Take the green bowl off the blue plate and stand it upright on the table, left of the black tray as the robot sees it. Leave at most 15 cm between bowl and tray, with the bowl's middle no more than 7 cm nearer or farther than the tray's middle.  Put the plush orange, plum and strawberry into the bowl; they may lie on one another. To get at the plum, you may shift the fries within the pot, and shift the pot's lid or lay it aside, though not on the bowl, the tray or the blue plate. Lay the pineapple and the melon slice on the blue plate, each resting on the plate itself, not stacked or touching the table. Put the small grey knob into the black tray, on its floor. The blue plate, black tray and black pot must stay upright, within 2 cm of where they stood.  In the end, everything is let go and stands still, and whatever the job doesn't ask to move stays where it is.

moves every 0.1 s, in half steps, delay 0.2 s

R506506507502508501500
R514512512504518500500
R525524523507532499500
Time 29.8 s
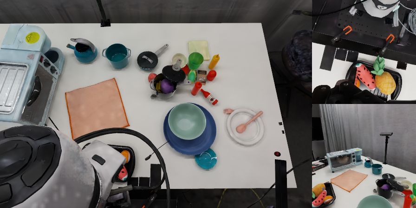C572 R467617222492595469404484477089e463564127

R535534534509546499500
R542542539511552500500
R545544543513556501500
R542544546513558501500
R539544547513560501500
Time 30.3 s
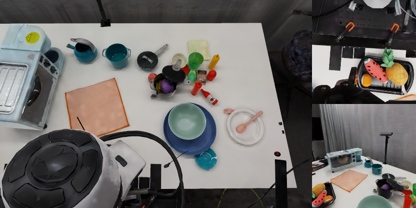C572 R472622226488596475401487495089e462563127

R539544547513560501500
R541546547514558502500
R543546548514558504500
R544546549514558504500
R546548550512560503500
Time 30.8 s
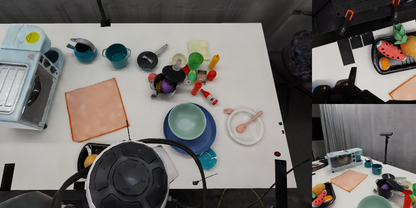C572 R481630234483598487405487528089e459563128

R547548552513560501500
R549550553513558501500
R551552554513558501500
R553554555513558501500
R557554556514558504500
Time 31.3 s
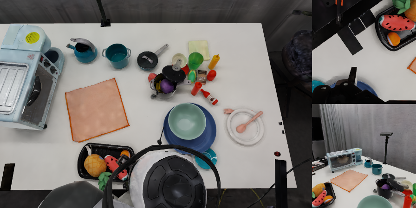C572 R490638243482598500419485557089e457562132

R560556558514558504500
R562558559512558503500
R547542543508544501500
R547544543508542501500
R550544547510544502500
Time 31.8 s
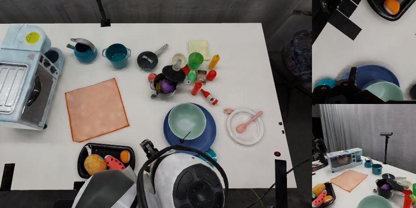C572 R499647252484598513440480577089e457560137

R543536542510538502500
R549544544508538501500
R555548549508540501500
R552546546508538501500
R557550550508538501500
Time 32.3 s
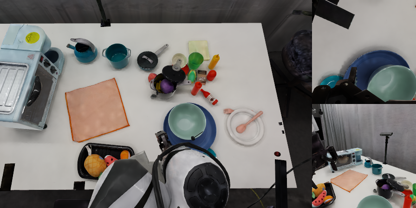C572 R508656260488597521461476589089e459557146

R561554552508538501500
R564554555508540501500
R567560556506536500500
R567560558506532500500
R563558557506528500500
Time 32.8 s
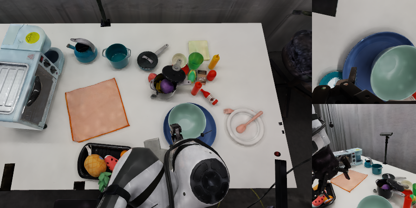C572 R517664267493596527479472594089e462556156

R555548549504524502500
R548542542502518501500
R540534534502512501500
R534528532504508502500
R530524528504506502500
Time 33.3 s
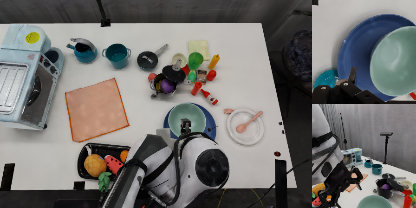C572 R526675274498595530493470595089e468557170

R527520524
R524516521
R522514520
R521514517
R521514517
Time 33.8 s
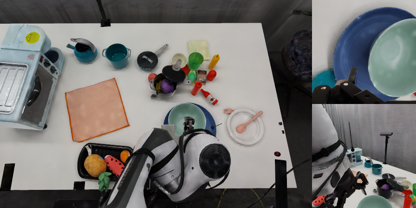C572 R529680277498595530497470595089e470558176

R519510517
R516506513
R514500512
R512498512
R511496509
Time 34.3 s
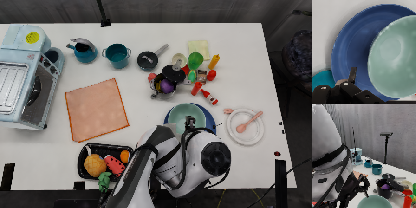C572 R530683278498595530497470595089e472559180

R511496509
R510498508
R507500505
R503500503
hold
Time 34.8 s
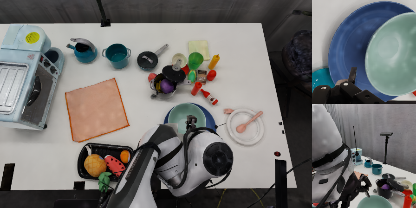C572 R531682279498595531497469595089e472559180

hold
hold
hold
R500498489500500500460
R504496480500500500460
R509494458500500500462
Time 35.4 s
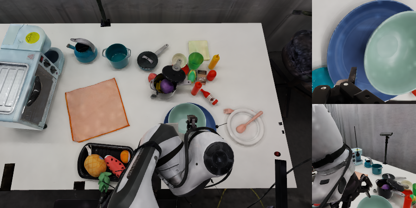C572 R532682280498595531496469595088e472559181

R510492439500500500472
R507510442500498500482
R501526451500498500492
R494548474
R490566494
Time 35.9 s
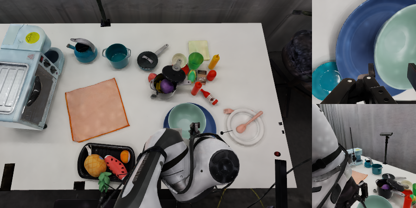C572 R535683275499595531496469595047e473559180

R492578508
R492588518
R493580521
R496570524
R500550522
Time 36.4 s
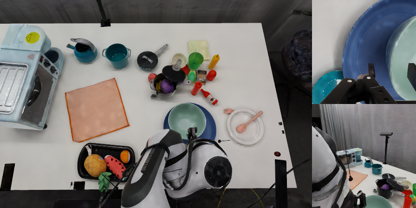C572 R534694273498595531496468595048e475561186

R500532520
R501516513
R501504509
R500500506
R498498506
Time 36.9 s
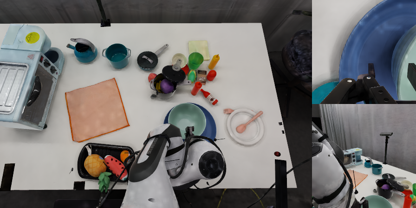C572 R534703276499595530496470595048e477565194

R498498504
R498498504
R499498502502500501460
R499500502502500501460
R501500498500500500460
R501500498500500500465
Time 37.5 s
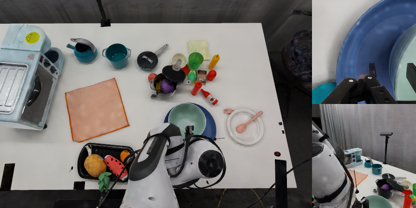C572 R534703277498595531495469595040e477565194

R501500498500500500475
R501500498500500500485
R499500497500500500495
R496504494
R496504494
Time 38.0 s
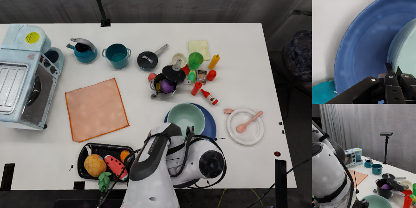C572 R534702277499595532496468595004e477565194

R496504494
R496504494
R496504494
R496504494
R496504494
R496494494
R496484494
R496456494
R498428495
R497394497
R495366502
R490372502
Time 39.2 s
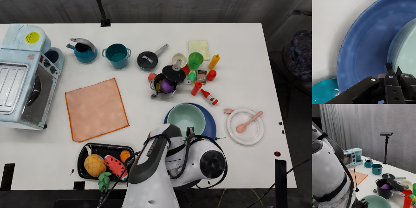C572 R535700276499595531494469595004e477564192

R488390502
R487426499
R490454498
R492474499
R496480500
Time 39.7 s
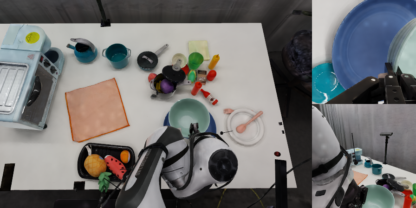C572 R535685277498595532494468595004e473559182

R497480501
R498476504
R498476504
R498480506
R498486504
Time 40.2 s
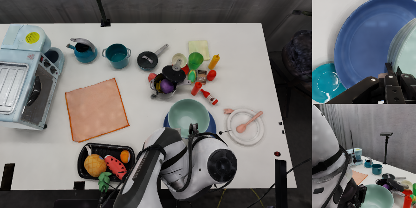C572 R534684276499595531494469595004e473559180

R501494503
hold
R504504502
R502506501
R501504503
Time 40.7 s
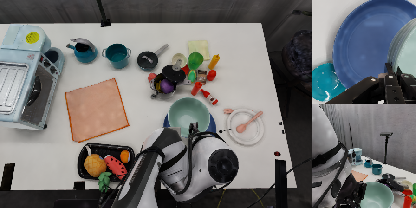C572 R534681277498595532496468595004e472558178

R501504503
R501504503
R501504503
R501504503
R503504503
R503504503
R503502503
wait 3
R490496498500496500496
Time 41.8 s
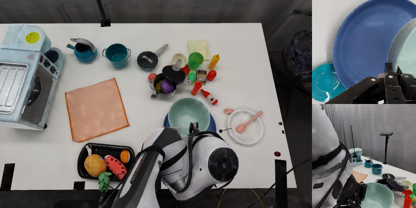C572 R534682277498595531496469595004e472559179

R478492495500490500496
R451484488500480500496
R425474482500468500496
R427472478502470501496
R415468469502466501496
R408468461502464501496
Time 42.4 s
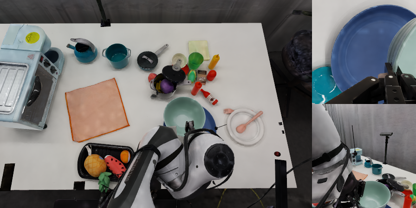C572 R529681278496595530488470595004e471558178

R403470457503462499496
R397472457504460500496
R392474457504460500496
R393476455502460501496
R391480454503460499496
